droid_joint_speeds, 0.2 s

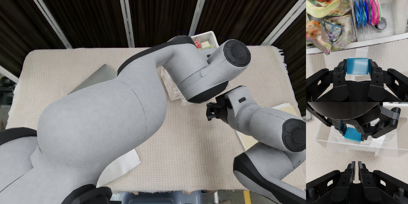R joints -103 23 90 -156 -55 179 -35, 486 -210 177, 47 24 -85, 47 -88 1, 8. L joints -13 33 -28 -98 30 130 -113, 560 -163 165, 16 3 -99, 20 -98 0, 40. Camera 260 8 831, 34 1 -94, 3 -100 0

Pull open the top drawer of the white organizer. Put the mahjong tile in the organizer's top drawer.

[0.01, 0.02, -0.02, 0.01, -0.08, -0.02, 0.05, 0.91, -0.01, 0.00, 0.01, -0.01, 0.04, 0.02, -0.03, 0.38]
